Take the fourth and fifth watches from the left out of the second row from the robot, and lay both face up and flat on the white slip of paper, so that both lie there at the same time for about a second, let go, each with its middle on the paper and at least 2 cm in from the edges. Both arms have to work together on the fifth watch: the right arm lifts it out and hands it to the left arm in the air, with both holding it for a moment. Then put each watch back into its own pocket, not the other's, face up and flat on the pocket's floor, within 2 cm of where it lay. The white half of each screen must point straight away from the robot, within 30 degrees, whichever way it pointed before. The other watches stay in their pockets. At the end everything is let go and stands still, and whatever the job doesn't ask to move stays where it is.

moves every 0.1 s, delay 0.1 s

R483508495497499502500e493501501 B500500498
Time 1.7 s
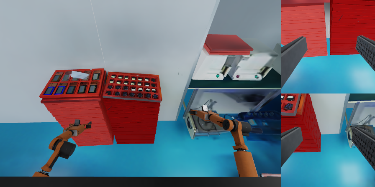C546 R594690396498567575600504499072e598649258 L401704380502567574600499499072e393651241 E500547

R436524482490498506500e471502503 L503498500
R382540461482496510500e446501504 L503498500
R344539439476494512500e427497503
R401518460485496507500e453497502
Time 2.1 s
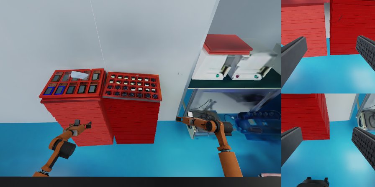C546 R561703383488580559599514500072e586649258 L401704380502567574600499499072e393651241 E500547

R399506453486495504500e450492501
R371500427480496504500e431485498
R408493450487496503500e451488498
R430485457491497500500e459486498
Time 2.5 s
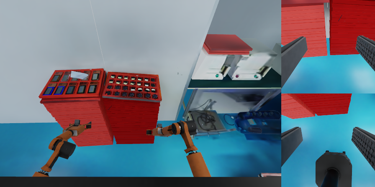C546 R515708358479591536598522502072e562645257 L401704379501567574600499499072e393651240 E500547

R427480447489499499500e454483495
R440479458493498500500e463485496
R476488486e485493499
R494495500
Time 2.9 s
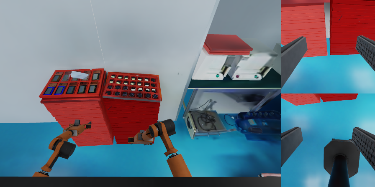C546 R492702341479594525598521501072e549641256 L401704380502567574600499499072e393651240 E500547

R498497503
R497496502
R497496502
R498497502
R499498501
hold
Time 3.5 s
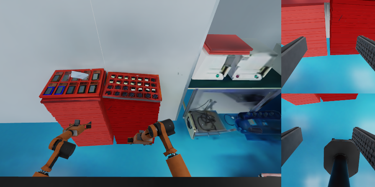C546 R492702341480595525598521501072e548641256 L401704380502567574600499499072e392651241 E500547

hold
L502497502501502501500e495499500
L509488507504509504500e480497501
L519479510508517507500e462493503
L530474507511524510500e446488504
L540476497511530511500e436481506
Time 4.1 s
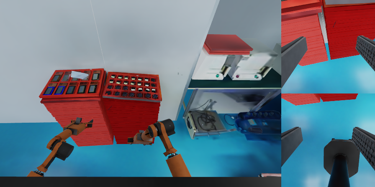C546 R492702341480595525598521501072e548641256 L407697383510561579598507481072e382648242 E500547

L547482482510534511500e431473508
L548491465508534510500e431467509
L542499450505533508500e435462510
L534505442502530507500e443460510
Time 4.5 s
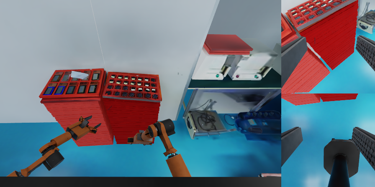C546 R492702341480595525598521501072e548641256 L427690373540554574576526440072e355637245 E500547

L522509442500525505500e454462510
L513508451499519503500e466469508
L505506470499510501500e480481505
L502502489500503501500e493493502
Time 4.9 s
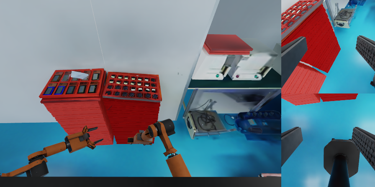C546 R492702341480595525598521501072e548641256 L436693352559556558551531419072e337624249 E500547

L501501497
L500500499
hold
hold
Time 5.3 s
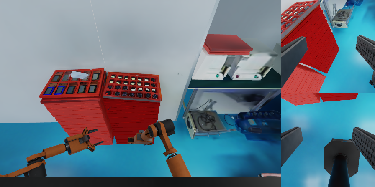C546 R492702341480595525598521501072e548641256 L437693350559556557549531419072e336622249 E500547

B505500500
B510500500
B515500500
B518500500
B520500500
B520500500
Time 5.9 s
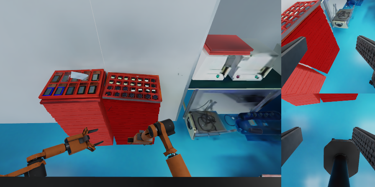C546 R499704338480595526598521500072e554643252 L444695347560556557548531418072e342625247 E500547

B520499500
B520499500
B520499500
B520499500
